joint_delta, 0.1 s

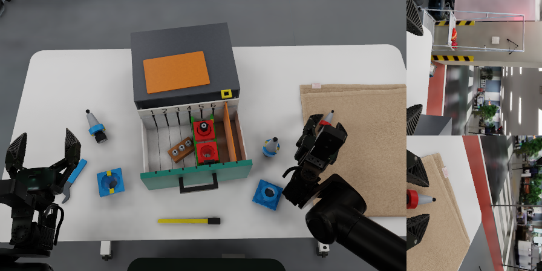R joints -27 -42 64 -89 -63 -19 -70, 546 -338 64, 79 -50 -34, -54 -84 0, 43. L joints 23 20 8 -112 23 -3 6, 490 366 173, 100 9 -4, 9 -99 4, 95. Camera 174 -3 850, 39 1 -92, 0 -100 -1

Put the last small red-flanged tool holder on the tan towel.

R500501500502500499501503
